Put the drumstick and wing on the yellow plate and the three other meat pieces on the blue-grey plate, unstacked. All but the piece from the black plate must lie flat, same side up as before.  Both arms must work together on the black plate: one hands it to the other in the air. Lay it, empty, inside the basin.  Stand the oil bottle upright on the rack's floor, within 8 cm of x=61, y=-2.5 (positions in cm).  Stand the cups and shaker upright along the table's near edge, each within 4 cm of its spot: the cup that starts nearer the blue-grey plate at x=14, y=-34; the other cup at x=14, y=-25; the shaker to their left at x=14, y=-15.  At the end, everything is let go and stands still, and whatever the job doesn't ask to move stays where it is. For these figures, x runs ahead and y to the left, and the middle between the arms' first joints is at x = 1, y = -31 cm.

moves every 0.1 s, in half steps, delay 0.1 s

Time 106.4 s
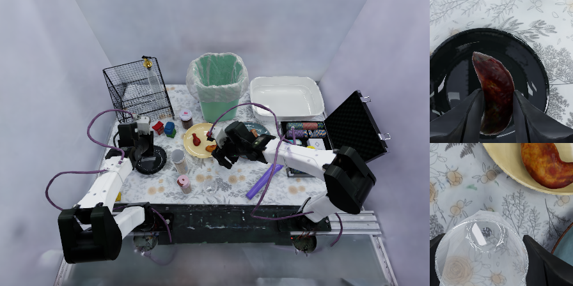C560 R502693336441575529543499590058 L426684355500571570600504495022

R511474457510502513500 L548456507487524501500
R511482457508502510500 L547464505487524501500
R514486449506502510500 L559462513491524499500
R513486447507504512500 L567472512490524502500
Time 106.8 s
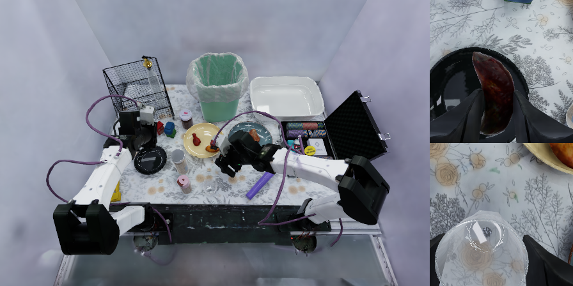C560 R504692329438572530543499590058 L432678358507573568599504486022

R521492434505504513500 L582486512490524502500
R521492429505504513500 L590490516490524502500
R518490432505504513500 L585496514492520501500
R518496437506506510500 L579498516492516501500
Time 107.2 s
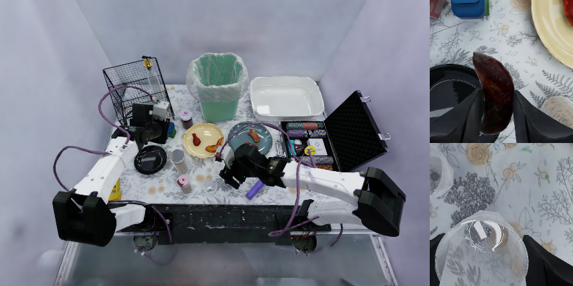C560 R507693316435570529541500591058 L446677360516576563595504470022

R515522455499506498500 L580500518494514502500
R512546476495508487500 L582502517496514501500
R508554499493508481500 L583502519496512501500
R510560504492508480500 L584502521498512501500
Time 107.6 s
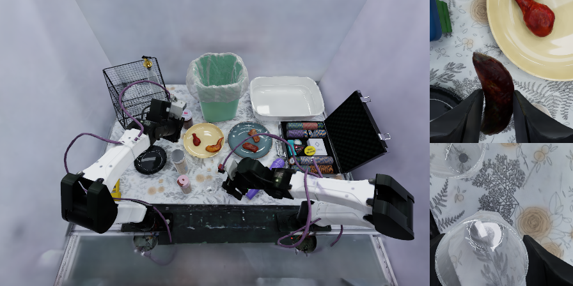C560 R509698310438573528542500591058 L460678362522579558591504460022

R506540504497504486500 L583502525498512501500
R500520506499504492500 L584504527499512498500
R498504505 L584506527499514498500
R500502504 L586508528501514497500
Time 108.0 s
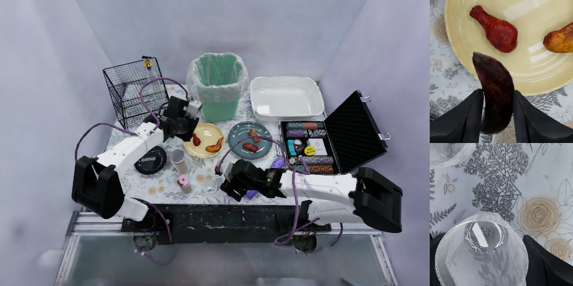C560 R509703309442577527543500590058 L472681364526581553587504451022

R501502504501502497514 L589510529501514497500
R501502504501502497512 L591510528501516497500
R501502504499502498522 L589512529501516497500
R501498504500502500512 L589514529501516497500
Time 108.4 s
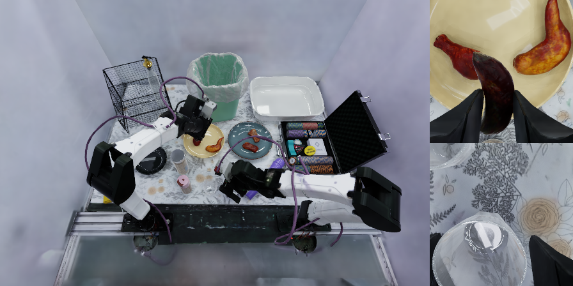C560 R509704309443577527543500590072 L485685366530582549582504443022

R501496504502502499509 L590516527501516497500
R500496504 L592516526501518497500
R500496504 L592516526501518497500
R499496503 L592514526501520497500
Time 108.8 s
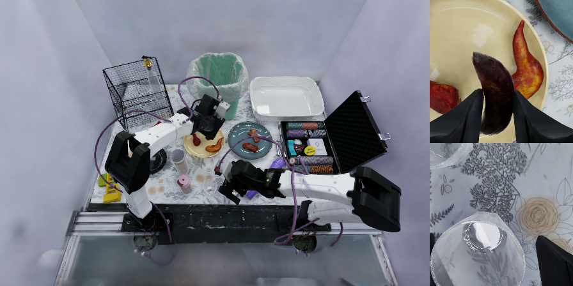C560 R510704310443577528544499590081 L498689369533583545578504437022

R500470500504500509500 L594512525501522497500
R502444499508500520500 L593514523499522498500
R504420499514500529500 L594514521497524499500
R506408498516498535500 L591518518496524500500
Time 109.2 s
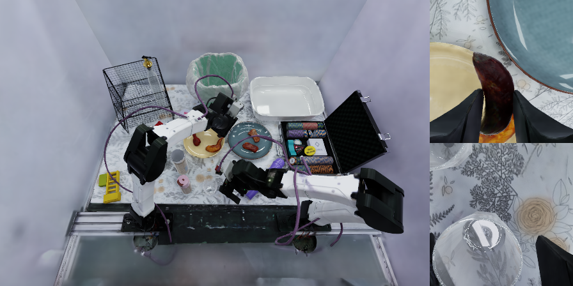C560 R508697310438572531544499590081 L512692374538582543572503431022

R520432503506508532500 L584526512493524503500
R533460508494516528500 L578534508491524506500
R543486517479526523495 L554556500487520510500
R544496523471532524495 L532574494483514511500
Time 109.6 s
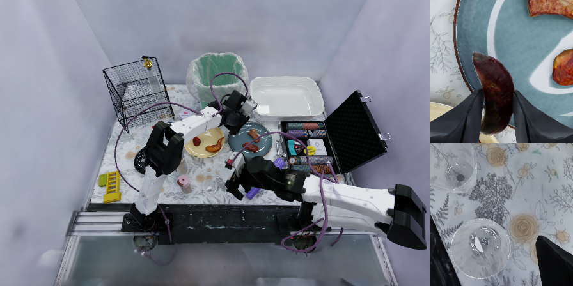C560 R510684313428558539550504587081 L525696379541583539565503424022

R541500522465534525495 L509576486484510513500
R539506517461532526491 L500568485485508510500
R538504515459532527495 L502542488490506506500
R536504514460532529490 L504524494493506503500
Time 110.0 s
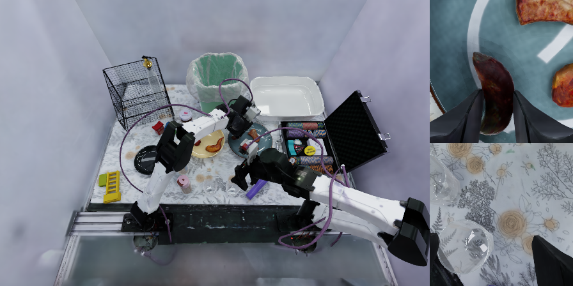C560 R516681320429554546565523573070 L526707377537587532563501423022

R536502514460532529490 L506516493494506502500
R535502512460530529495 L503516492494504502500
R523508504469520521495 L503514490494504502515
R512512491479508513500 L501514491494504502515
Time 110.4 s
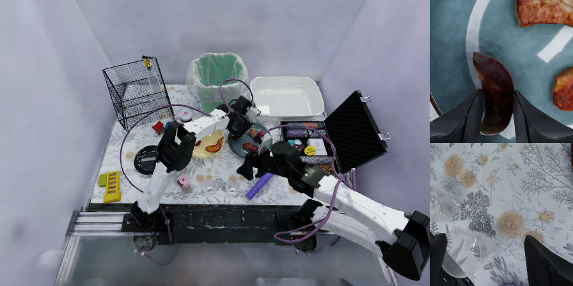C560 R522678326432552552573542554063 L526707378537587532563501423024

R501516480487498505500 L501514491494504502513
R501518480491496504500 L502512493494504502500
R502518484492496501500 L502510493496504501500
R502518484494496500500 L500504496
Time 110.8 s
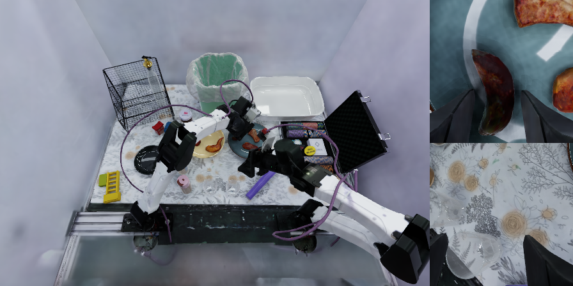C560 R522679325431552550572546552060 L527708377537588530563500422037

R502514488 L498504494
R512504502490508508495 L496474495501502497500
R520494518484518515495 L496444495506500493500
R521490520483520516500 L494436496508500493500
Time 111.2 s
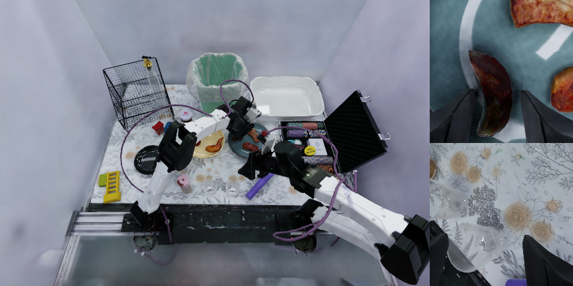C560 R523680324430552549572550548056 L527708377538588529562500421037

R524488527480526519495 L473420487510500492500
R523486525475528523500 L453404480512500491500
R519488520480522519500 L458412482512500491500
R521486522478526520500 L451418489513498489500
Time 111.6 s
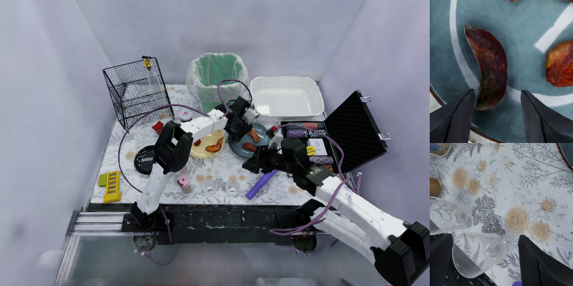C560 R527678329433551554572561532052 L522702372538588529561500421037

R521484522475526523500 L440434489513498489500
R529480529472534526495 L420458478511498489500
R534478536468538528495 L415460476515498488500
R529476536468536528492 L422454482521498483506
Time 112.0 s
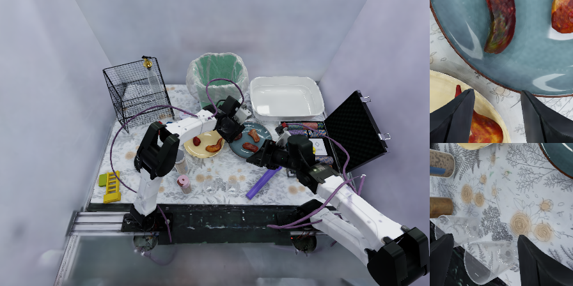C560 R531677333436551558569572512048 L511699367538588529561500421037

R526474533471534529495 L433454488524500480506
R517472528478526521500 L456456498522500480500
R513468527482522520500 L465462505520500481500
R511466528486520519500 L472468505519500484500
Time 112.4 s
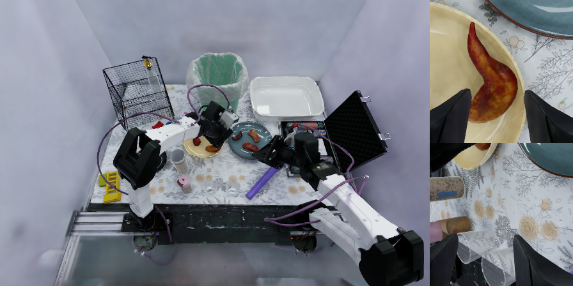C560 R535677336440553560561579491044 L501696364542584534562501421042

R514466529487520516500 L469476497516500487500
R513470527491518514500 L469472497516500487500
R507470523494512511500 L477468503516500487500
R509472522494512511500 L488470507515500488500
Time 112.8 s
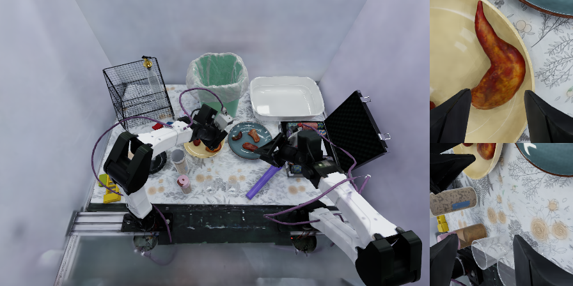C560 R538675339442554561554582480044 L496697361544583536561501421042

R510470524494512511500 L495472509513500490500
R512470525494514511500 L499476509512500491500
R513468527492516512500 L498478507510498492500
R512470525492516512500 L498480505508498493500
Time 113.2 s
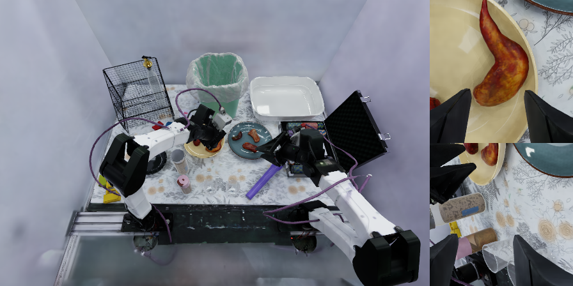C560 R539674341443554562549583472044 L496696362545581537561502421042

R510472524493512509500 L496480506508498493500
R506474519498508505500 L496480506508498493500
R502476516 L498484507507498495500
R501478513 L500492506
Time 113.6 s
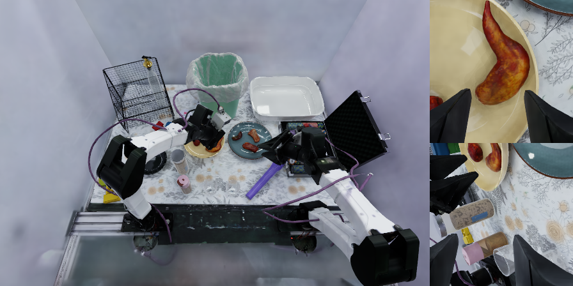C560 R540674342445555562544583466044 L495693362547579540562503421042

R501478513
R501478513 L500504500
R501480513 L499506498
R501488508 L499506498
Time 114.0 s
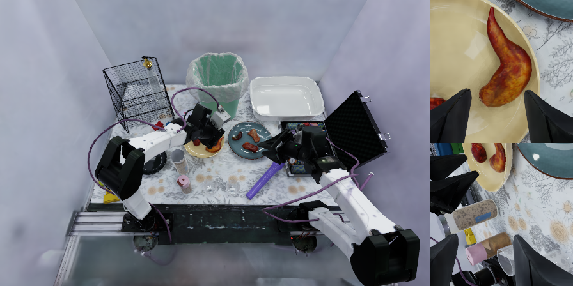C560 R540671343444554563544584467044 L495693363548578541562503421042

R501498504 L499506498
L499506498
R503502501 L499504498
L499504498
L499504498
L499504498
L519514503494488502513
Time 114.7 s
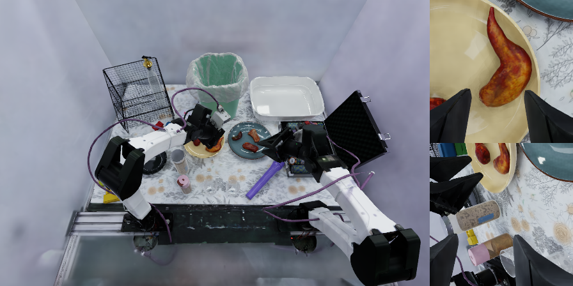C560 R540671343444554563544584467044 L495693363548578541562503421042

L537522507490476502513
L533540508487476505510
L527546509488482507500
L508540510490488508500
